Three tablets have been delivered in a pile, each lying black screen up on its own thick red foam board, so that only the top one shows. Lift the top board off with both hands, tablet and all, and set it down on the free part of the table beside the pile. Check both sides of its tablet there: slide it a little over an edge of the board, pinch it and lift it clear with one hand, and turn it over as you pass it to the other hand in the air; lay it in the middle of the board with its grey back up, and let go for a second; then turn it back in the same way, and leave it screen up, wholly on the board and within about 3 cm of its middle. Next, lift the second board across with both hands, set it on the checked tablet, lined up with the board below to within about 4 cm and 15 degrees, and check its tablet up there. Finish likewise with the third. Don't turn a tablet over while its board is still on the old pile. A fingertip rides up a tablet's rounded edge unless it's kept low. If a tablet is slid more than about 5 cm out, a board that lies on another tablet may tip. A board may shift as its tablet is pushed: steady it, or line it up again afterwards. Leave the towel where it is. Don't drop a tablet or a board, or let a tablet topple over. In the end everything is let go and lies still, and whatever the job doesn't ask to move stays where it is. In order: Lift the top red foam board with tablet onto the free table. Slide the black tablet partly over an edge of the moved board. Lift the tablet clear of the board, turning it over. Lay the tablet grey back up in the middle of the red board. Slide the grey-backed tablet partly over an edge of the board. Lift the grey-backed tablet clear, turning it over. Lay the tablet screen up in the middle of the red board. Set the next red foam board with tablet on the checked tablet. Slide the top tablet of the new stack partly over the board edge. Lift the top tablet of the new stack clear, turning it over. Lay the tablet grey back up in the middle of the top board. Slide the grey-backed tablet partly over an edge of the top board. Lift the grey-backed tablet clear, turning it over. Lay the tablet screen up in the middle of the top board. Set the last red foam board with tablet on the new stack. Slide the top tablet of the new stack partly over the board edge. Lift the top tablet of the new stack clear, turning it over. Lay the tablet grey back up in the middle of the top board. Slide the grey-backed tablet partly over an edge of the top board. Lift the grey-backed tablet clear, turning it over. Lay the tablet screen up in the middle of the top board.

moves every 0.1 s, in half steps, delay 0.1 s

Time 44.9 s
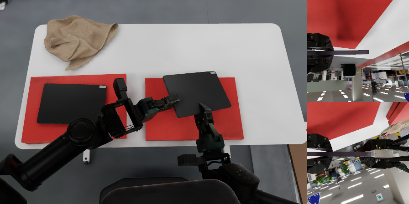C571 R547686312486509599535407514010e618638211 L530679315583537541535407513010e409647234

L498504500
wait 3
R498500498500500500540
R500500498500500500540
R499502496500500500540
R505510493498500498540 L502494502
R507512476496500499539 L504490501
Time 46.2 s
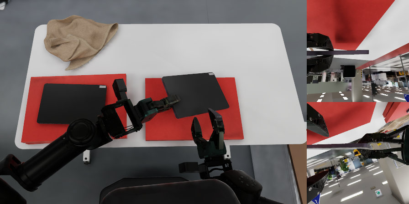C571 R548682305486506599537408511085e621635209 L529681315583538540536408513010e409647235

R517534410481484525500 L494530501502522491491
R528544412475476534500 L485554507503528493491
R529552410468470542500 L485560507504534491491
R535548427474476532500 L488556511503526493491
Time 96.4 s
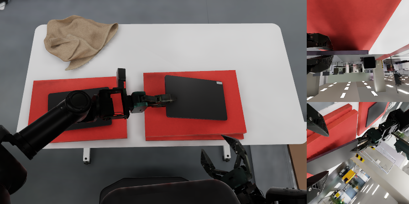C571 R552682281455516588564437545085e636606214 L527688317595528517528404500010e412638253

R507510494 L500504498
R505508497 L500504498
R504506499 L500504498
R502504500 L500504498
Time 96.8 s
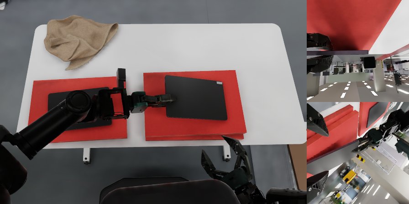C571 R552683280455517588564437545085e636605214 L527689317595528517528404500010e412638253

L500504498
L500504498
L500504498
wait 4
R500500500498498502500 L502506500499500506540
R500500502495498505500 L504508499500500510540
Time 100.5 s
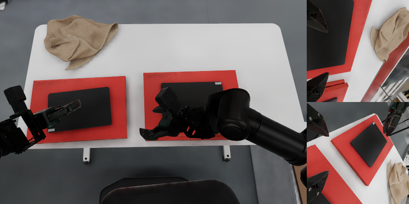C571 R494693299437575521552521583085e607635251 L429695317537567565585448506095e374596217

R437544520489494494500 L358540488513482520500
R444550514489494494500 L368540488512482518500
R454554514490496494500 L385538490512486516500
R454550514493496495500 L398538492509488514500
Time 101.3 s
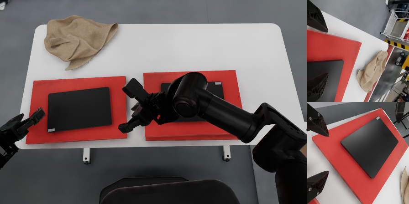C571 R476709304442581507549528583085e582639265 L388707315512561578591462515095e375598215

R497496505
R499496504 L496498501
R499498504 L496498501
R499498504 L496498501
R499498504 L496498501
R498498502 L496498501
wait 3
R494504501500500502500 L498506498502498502500
R490510502 L497512497
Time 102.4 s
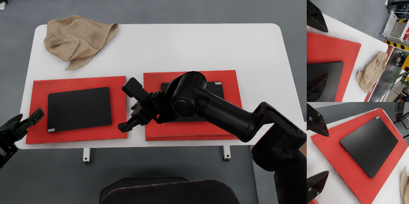C571 R475709304442581507549528583085e581638265 L388707316511560579592463515095e375598215

R488522501500498502500 L502528491500498500500
R484530499 L503534493500496500500
R489534496 L507534494
R490532494500500502500 L509532496
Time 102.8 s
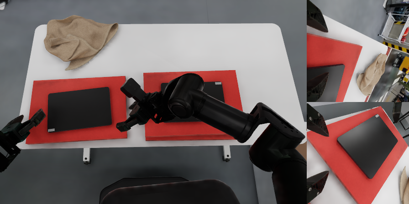C571 R473713306441580508548528583085e579639265 L387711315509559580592463516095e375602215

R490524494 L510520500
R490518492 L514512499
R487508495 L516506499
R487504495 L516504499
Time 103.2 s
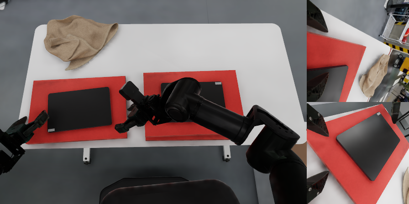C571 R471717305440580508548528583085e578640265 L389715315509560580592464517095e376605215

R489502494 L518502500
R487500495 L518502500
R480498494 L525498501
R472494494 L529494500
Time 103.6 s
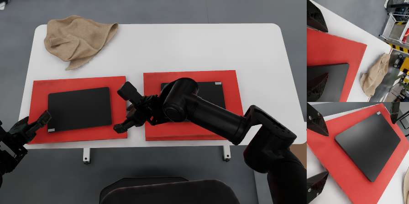C571 R470717305441580508548527583087e576641265 L390715315508560580592464518095e376606215

R468482493502498502500 L535484501
R461472492507498503500 L542474503501504496500
R463456490510496506500 L542464503501506496500
R460442486508496510500 L538458504503506493500
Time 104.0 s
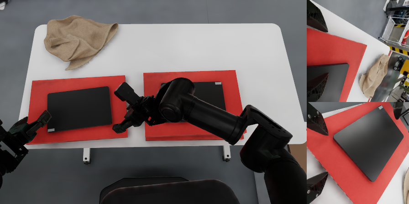C571 R469717307444582513550521584089e574641265 L390711314505561579592467520096e375602215

R462446484506496511506 L540464506503506493500
R468456483504496509500 L544474507503506493500
R469466482500496508500e502492508 L546486506502506491500
R468472484498496509500e498492509 L544490507504508491500
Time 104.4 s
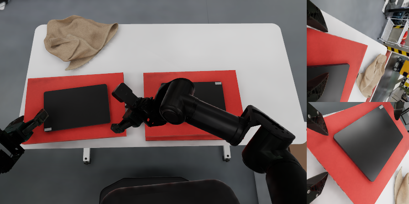C571 R469713307444581516550518585089e575641265 L390708314504561579592467521096e375598215

R466474487500496510500 L542490507505508493500
R466476487500496510500 L542492507503508493500
R466474485498496511500 L544494505503508493500
R466474485498496509500 L542494505503508493500
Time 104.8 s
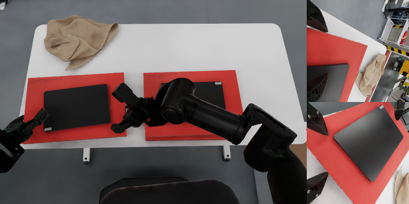C571 R469713307444581516550518585089e576640265 L390707315504561579592467520096e375598215

R466474485498496509500 L542492505503506493500
R464474485498496509500 L542494505502506491500
R464474485498496511500 L542494505502506491500
R466474485498496511500 L542492505503508493500
R466474485500496508500 L542492505503508493500
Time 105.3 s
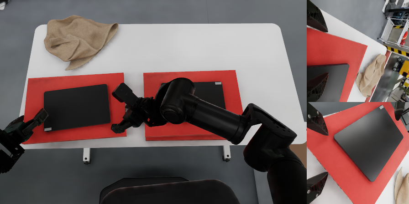C571 R469713307444581516550518585089e576640265 L390707315504561579592467521096e375598215

R466474485500496508500 L542492505503508493500
R466474485498496509500 L542494507503508493500
R470464484498496509500 L546484506503508493500
R472454486498496511500 L551472507503508493500
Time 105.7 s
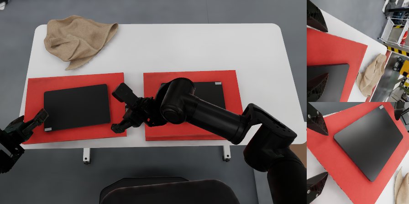C571 R469713306444581516550518585089e576640266 L390707314504561579592467521096e375598215

R483430487500496510500 L563450509505508493500
R493414487500496508500 L575434508504510491500
R510406490500496510500 L594424508504512491500
R523406491500496510500 L608422509504514491500
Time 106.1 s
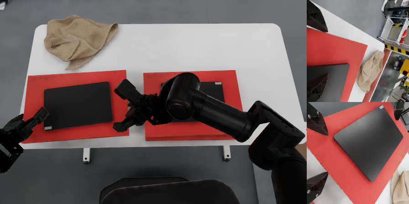C571 R474702306444581516550518585089e582637266 L395697314505561579592467520096e374591214

R537426490500496508500 L623440508504516491500
R539442491500496510500 L623456508504516491500
R532456487498496511500 L615468504502516491500
R532466485498496509500 L616474505504516491500
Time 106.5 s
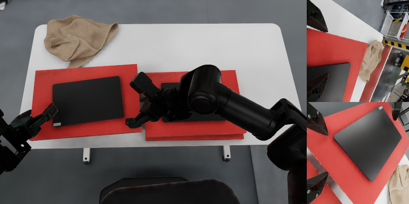C571 R486695308444581517550518584089e592634265 L407691315508562578593467516096e374587214

R537472484498496509500 L620478507504516491500
R539476483498496509500 L620480505504514489500
R540478485500496508500 L620478505504514489500
R540478487500496508500 L622480504504516491500
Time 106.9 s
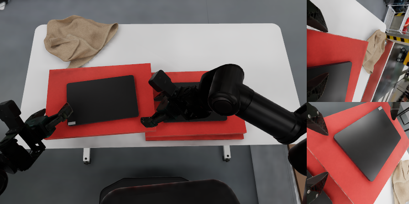C571 R499693308444581516551518584089e602630261 L421690315512562577594467512096e374592215

R538480488500496508500 L618478505506516490500
R538480488500496508500e544486466 L618476505506514490500
R540480487498496509500e543484464 L619478503504514491500
R538480486498496509500 L617478503504514489500
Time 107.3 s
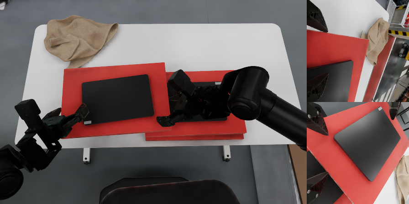C571 R513693308444581516551518584089e613625254 L435691315515562577594468507096e375600216

R536480488500496508500 L615474504504514489500
R538480488500494510500 L617474503504514491500
R536482488500494508500 L615474502506514490500
R538482486500496508500 L615474502506514489500
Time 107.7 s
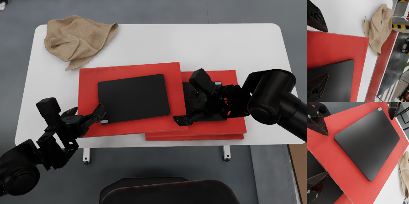C571 R528693309444581516551518584089e621619247 L450691316519562576595468503096e378610219

R538482486500496508500 L615476500504514489500
R535484484498496509500 L612476498504514491500e530566508
R534482486500494508500 L610474498504514491500e535566509
R536484488500494510500 L612476498502514489500
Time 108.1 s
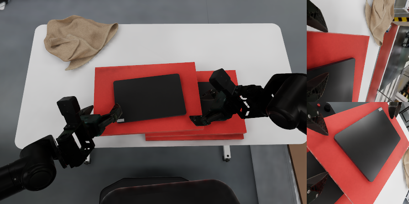C571 R542692309444581517552518584089e628612240 L465691316523562575595468497096e382621221

R532486489498496509500 L609478495502514489500
R532486489498496509500 L608476497504514489500
R535484490500494510500 L609478495502514491500
R532486489500494508500 L607478495502512491500
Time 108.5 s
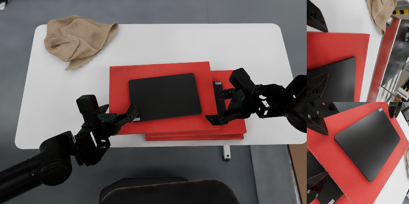C571 R558692309444581517551518584089e633605234 L481691316528562573594468492096e390632225

R532490489498496509500 L609476495502512489500
R533488491498496511500 L609480495502514489500
R531488491500494508500 L607478493502514489500
R529494492500494508500 L605484492502512491500e559546518
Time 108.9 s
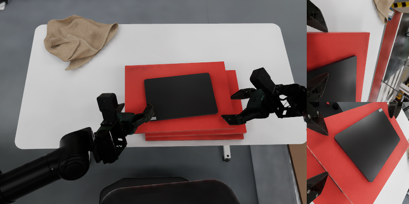C571 R570692309444581517552518583089e635600229 L494691317531562572594467488096e398640229

R529500492500494510500 L607488493502512491500e565548517
R514502489498496509500 L592488490500510490500
R500506490498496509500 L582492490500510490500
R492510493500494510500 L578500491502510491500
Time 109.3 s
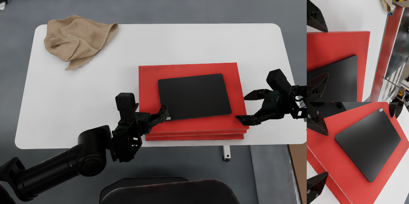C571 R583694309445581517553518583089e636598227 L506693317533562571593467486096e408647232

R484514491500494510500 L571504489502508491500
R472512492500494510500 L559504487500508492500
R460508494498492511500 L546500488500508492500
R456506493498492511500 L540498487500508490500
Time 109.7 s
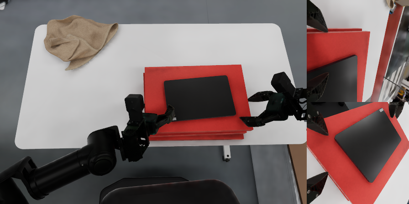C571 R588699309445582517553518583089e636599227 L511697318533562571593468485096e412650233

R458502495494494511500 L532494487500508490500
R462498494492494510500 L525496484500508492500
R472494496490494510500 L511494483500508492500
R483490498490494510500 L494496483499506494500
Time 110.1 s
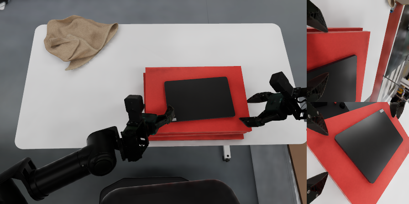C571 R588701308443582512551524582089e635602229 L511698318536560572592465483096e411649232

R496486501493496508500 L486490485499504496500
R510484506 L484484491
R514486507 L483486498
R517482504 L487480499
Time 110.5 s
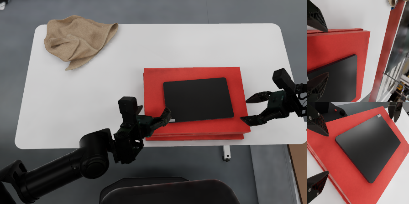C571 R587699308440580508549528583085e634602230 L508696316538560571591464481096e407647231

R521476502500500498514 L491474498
R515476503 L496478499
R507480503500500500496 L498484500
R502488500500500500494 L500492500
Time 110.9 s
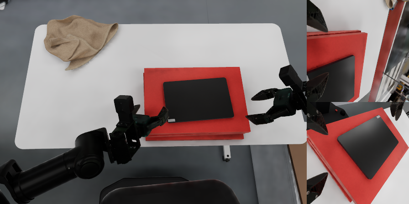C571 R590695309440580508549528583092e635601229 L506693315538560570591463481096e405645230

R500494500500500500493 L500494502
L502496502
L502496502
L502496502
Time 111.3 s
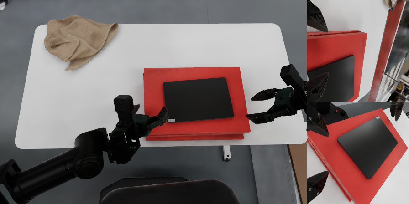C571 R591694309440580508548528583085e635600229 L506692315538560570591463481096e404645231

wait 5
R494498493499508506460 L506496501500504500500
R489496486498516511460 L513492503500508500500
R479494468492528520460 L527482511502516502500
R465490454490540529475 L536476517503522503500
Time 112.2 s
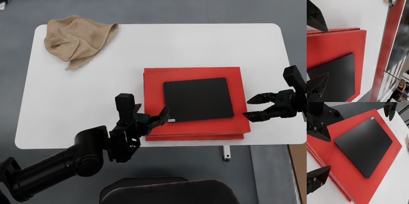C571 R588692308436575513554532578055e636598226 L509691315542560568590464477096e405644233

R465492442489546533489 L544478525503528505500
R464494436485548536500 L552484530504532507500
R465496434483550536500 L554490533504536507500
R461494435485550536500 L559494534505538505500
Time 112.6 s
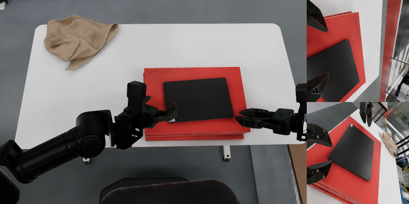C571 R579688300426558533565553555038e637589219 L519688319553561559584468457096e408642243

R458494431485550536500 L557498537506536507500
R456494432486550538500 L559500534504536507500
R455498436484550538500 L559496536504536507500
R455502442484550540500 L557496537504536509500
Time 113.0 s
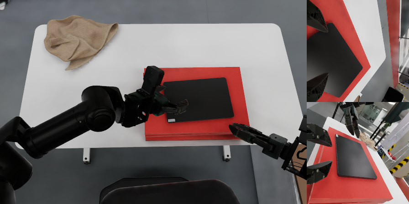C571 R571684290429541557563574526038e638585214 L531688324565562543570472435096e416637257

R454510457486550540500 L559498534504536507500e563468562
R452520467484550540500 L559498534506536507500e568466559
R450524476487550542500 L556500533504536507500
R449526480487550542500 L556502531504536507500
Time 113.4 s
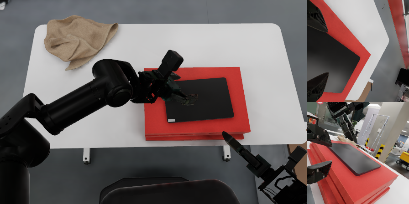C571 R564685284445528578544590499038e637596214 L544687330572565526551477417096e428630270

R447530483487548542500 L546506525504530507500
R448526489488546539500 L538514514504524507500
R454522498490534531500 L529518504503520505500
R460516507494524522500e465572481 L526522496501516506500
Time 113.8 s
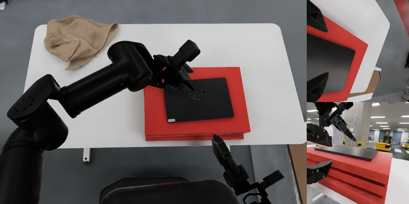C571 R556691283467523592515597481038e632617214 L553688333573567512533480408096e441623277

R479512517498514511500e477544487 L521524493501514506500
R488516519499506504500 L523520493501514504500
R496510517 L514516497500510502500
R495506513 L508512498500508502500
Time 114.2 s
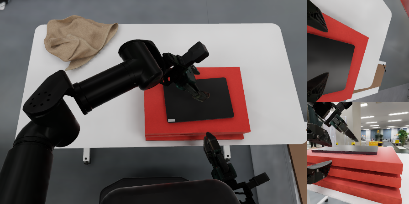C571 R551693286473522594505598479038e627626213 L558692332572569505524482405096e449621279

R497504507 L502508500
hold
hold
hold
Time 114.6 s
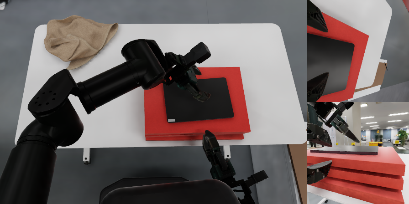C571 R551693287473522594506598479038e627627213 L559693332572569503521482404096e451620279

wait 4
L500514498502498500500
L497532497
L497536476
L494524464
L500508455
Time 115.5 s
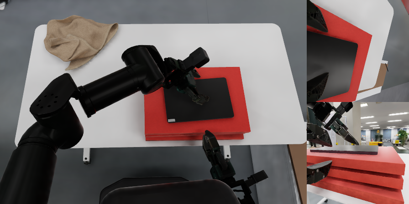C571 R551693287473522594506598479038e626627213 L559697330572569505522484404096e450623278

L499508449
L502512442
L503514440
L502512436
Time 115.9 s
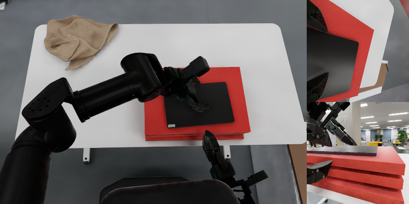C571 R551693287473522594506598479038e626627213 L559697324572569507523486404096e445625276

L501510430494502499500
L502512432494502499500
L502512442494502501500
L499512449494502501500
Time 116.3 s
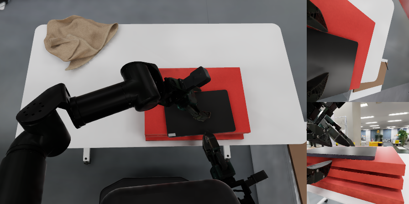C571 R551693287473522594506598479038e626627213 L559697315572569508524486404096e441628274

L499510459494504501500
L500510463494504501500
L498508464494502501500
L500508461
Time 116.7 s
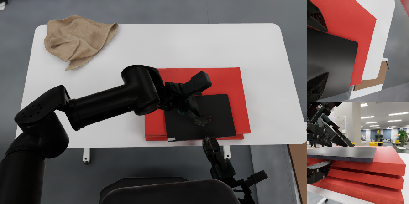C571 R551693287473522594506598479038e626627213 L559697311572569507524485404096e440629274

L500508463
L499504466
L499504466
L499506476
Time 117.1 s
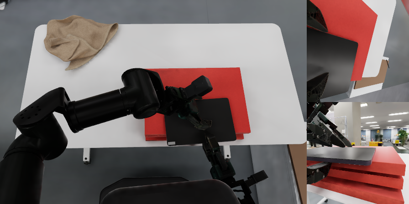C571 R551694287473522594506598479038e626627213 L559697308572569507524485404096e439630273

L500510482
L500510482
L498510482
L500500500500500500500
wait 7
R500500498500500500462 L492490502
R500500498500500500462 L487480505
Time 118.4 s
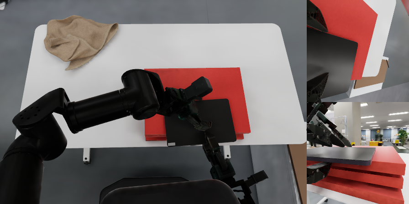C571 R551694287473523594506597478029e626627213 L559697307572569507524485404096e437629273

R500498498500500500471 L466456512495496497500
R501502496498500498484 L448438515492490493500
R501498494502500500485 L412434527485478487500
R501492494507500503485 L393438523475468481500
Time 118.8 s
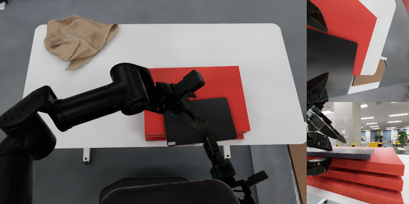C571 R551692287474520594506598481014e626627213 L549686308575566506529476407096e426628270

R499478494515500505487 L374450521469460478500
R500470492520500506490 L374450515466460477500
R498448500523498491491 L374454515467460479500e399504413
R494436510522496479491 L379454516469460478500e411496413
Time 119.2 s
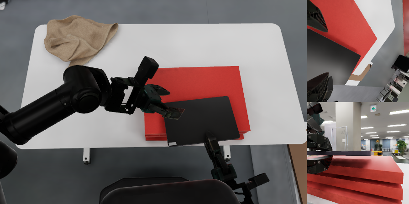C571 R552685287473507596507600494010e626628213 L524676311582556512545449427096e406627257

R489426517516496460491 L408460510471462480500
R488424521510496445491 L432470507474466483500
R489416523509496437491e507488515 L467472497476472483500
R489410525509496428491e520468496 L479476498477472487500
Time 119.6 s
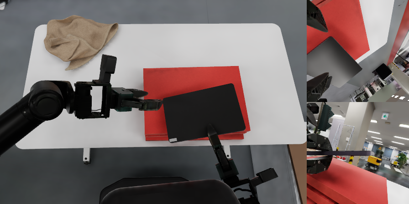C571 R550674290472508596532595502010e626628216 L512669312586547521551431449096e394626245

R498408527514496413491e531446493 L490476492477474487500
R505406532517496398491e539426502 L488476492479476486500
R514416536522496387491e541414509 L488478492479476486500
R522424542528496383491e540408514 L489476494477474487500
